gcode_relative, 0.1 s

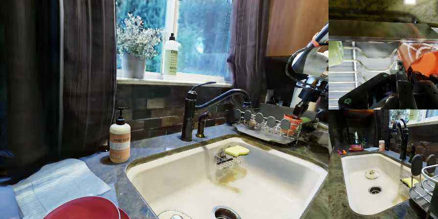R 415 -409 122, 22 10 -97, -8 99 9, 5. Camera 113 609 291, 82 -54 -20, -54 -84 7

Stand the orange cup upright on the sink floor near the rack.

G91 G1 X-0.1 Y-0.1 Z20.1 A0.0 B1.8 C0.1 S0.1
